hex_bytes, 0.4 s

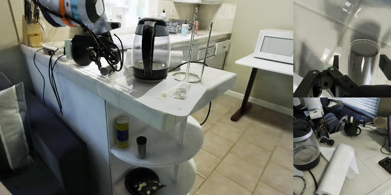R -166 253 793, 10 97 21, -95 3 31, 65. Camera 281, 1 44 90, 100 -3 0

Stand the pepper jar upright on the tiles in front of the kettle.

77C7FE80B800B877FE440
